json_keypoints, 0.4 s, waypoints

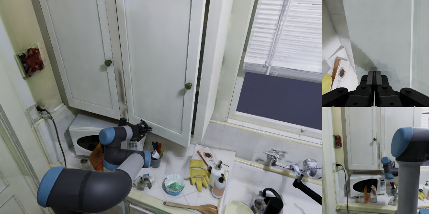R 494 -230 379, 43 -80 -42, 19 -37 91, 1. Camera -410 -16 1192, 78 -24 -58, -30 -96 1
{"arm": {"points": [443.2, -134.2, 429.3, 492.3, -226.4, 369.4, 496.4, -234.4, 388.7]}}

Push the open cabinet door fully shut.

{"arm": {"points": [446.5, -140.6, 429.4, 496.1, -232.8, 370.1, 500.0, -240.3, 388.3]}}
